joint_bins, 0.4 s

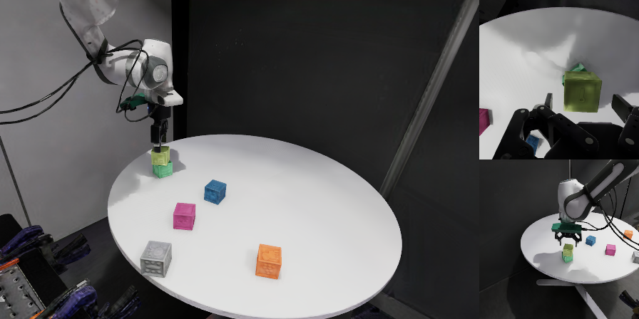R joints 7 33 11 -104 -9 136 74, 617 191 114, -2 -1 -100, 77 64 -2, 88. Camera 105 -494 517, 74 50 -45, 60 -79 11

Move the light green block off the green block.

128 135 127 127 129 136 126 140
